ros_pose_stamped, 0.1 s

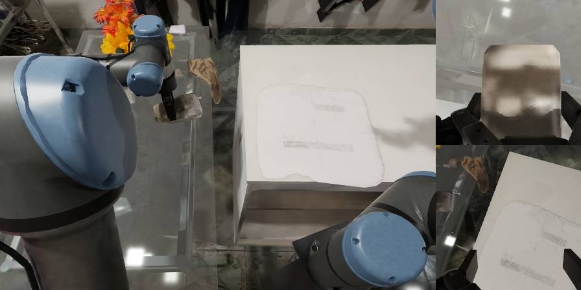R 372 -375 469, 46 -2 -89, -3 -100 1, 88. L 598 -38 67, -1 1 -100, 100 -8 -1, 80. Camera 19 -13 749, 49 -16 -85, -33 -94 -1
right_pose: {position: {x: 0.3718, y: -0.3752, z: 0.4688}, orientation: {x: 0.971, y: -0.013, z: 0.237, w: 0.007}}
right_gripper: {position: 0.0876}
left_pose: {position: {x: 0.5980, y: -0.0384, z: 0.0670}, orientation: {x: -0.736, y: -0.677, z: 0.000, w: 0.005}}
left_gripper: {position: 0.0800}

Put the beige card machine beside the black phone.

left_pose: {position: {x: 0.5865, y: -0.0288, z: 0.0660}, orientation: {x: -0.798, y: -0.603, z: 0.003, w: 0.002}}
left_gripper: {position: 0.0403}
